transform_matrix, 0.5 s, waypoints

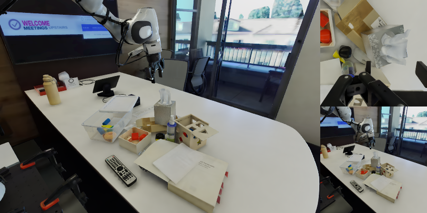R 775 35 346, 23 4 -97, 97 8 23, 71. Camera 112 -530 594, 70 57 -43, 63 -77 0
matrix: -0.083 0.969 0.231 0.775 0.996 0.077 0.036 0.035 0.017 0.233 -0.972 0.346; gripper: 0.071

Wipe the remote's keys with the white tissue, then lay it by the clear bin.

matrix: 0.020 0.968 0.252 0.808 1.000 -0.018 -0.008 0.039 -0.003 0.252 -0.968 0.330; gripper: 0.066
